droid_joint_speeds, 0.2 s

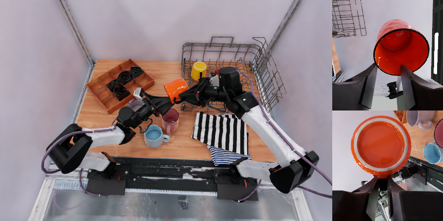R joints 30 67 69 -28 -30 77, 240 -37 327, 42 82 -40, -21 -34 -92, 13. L joints -39 74 22 68 11 -96, 245 17 283, 61 -75 26, -11 24 96, 44. Camera -199 11 928, 52 3 -85, 4 -100 -1

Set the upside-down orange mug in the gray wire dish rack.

[-0.40, 0.34, 0.43, -0.46, -0.05, -0.66, 1.00, 0.26, -0.65, 0.20, -1.22, 0.43, 0.44, 0.51]
